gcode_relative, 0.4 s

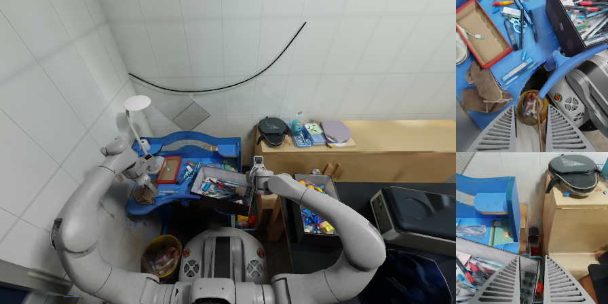R 552 -178 205, 67 0 -74, 0 -100 0, 38. L 450 347 208, 9 -7 -99, -59 -81 0, 53. Camera -73 -59 1041, 69 2 -73, 0 -100 -2

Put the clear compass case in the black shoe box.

T1 G91 G1 X0.0 Y0.0 Z0.0 A0.0 B0.0 C0.0 S39.9
T2 G91 G1 X30.6 Y-29.1 Z19.3 A-2.7 B-3.6 C-3.0 S58.7
